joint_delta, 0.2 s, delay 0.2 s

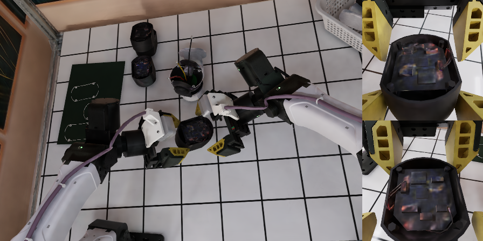R joints 40 114 80 -21 -59 -50, 263 96 136, -31 85 -42, 94 34 -1, 89. L joints -4 65 35 -24 52 47, 243 153 141, 30 -81 -50, -94 -34 0, 58. Camera -10 -20 877, 36 22 -91, 8 -98 -20

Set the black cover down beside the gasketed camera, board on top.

R500502506498498496501 L500500500500500500483
